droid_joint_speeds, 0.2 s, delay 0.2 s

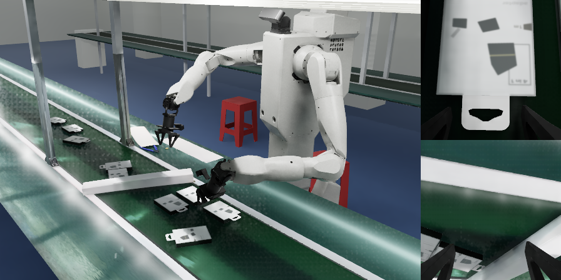R joints -72 -58 96 98 82 54 20, 585 -248 132, 20 13 -97, -51 86 1, 70. L joints 4 27 -14 -94 -26 28 71, 526 191 18, 18 -51 -84, -94 -33 -1, 68. Camera 1061 1696 879, -33 -88 -34, -94 35 0

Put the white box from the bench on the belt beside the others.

[0.00, 0.00, 0.00, 0.00, 0.00, 0.00, 0.00, 0.21, 0.02, 0.04, 0.02, -0.12, 0.00, 0.10, 0.08, 0.21]
